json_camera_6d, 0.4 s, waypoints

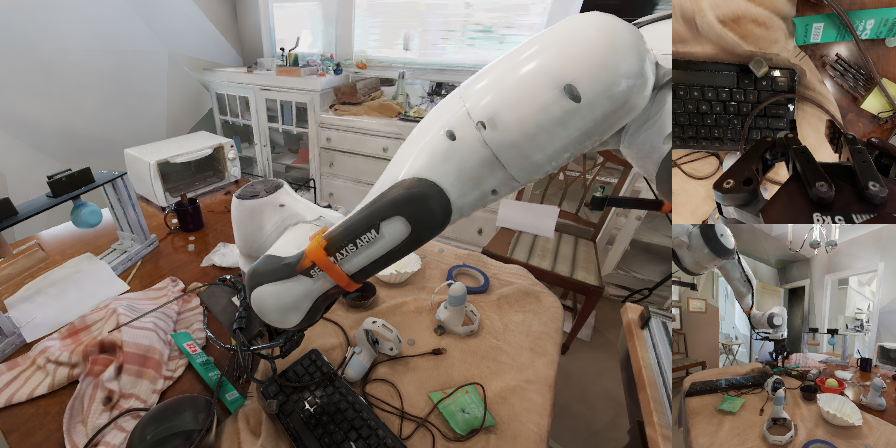R -110 235 633, -2 83 55, -69 -41 60, 38. Camera 616, 0 -85 -52
{"arm": {"position": [-0.110, 0.235, 0.633], "rotation": [-0.724, 0.370, -0.582, -0.689, -0.409, 0.598], "gripper": 0.038}}

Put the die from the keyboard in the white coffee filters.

{"arm": {"position": [-0.112, 0.287, 0.562], "rotation": [-0.780, 0.326, -0.534, -0.626, -0.404, 0.667], "gripper": 0.038}}
